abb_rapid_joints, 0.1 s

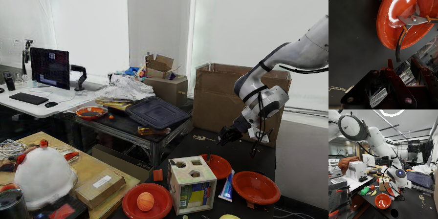R joints -23 58 9 -91 76 158 -74, 704 -152 125, 51 32 -80, 15 88 45, 37. Camera 270 608 613, 69 -63 -37, -67 -75 3
MoveAbsJ [-22.6,58.4,8.6,-90.9,75.6,158.2,-74.4], vmax, fine, tool0;
g_MoveTo 37.3;

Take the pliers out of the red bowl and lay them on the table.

MoveAbsJ [-20.3,63.7,7.7,-84.4,74.0,158.3,-71.4], vmax, fine, tool0;
g_MoveTo 38.0;
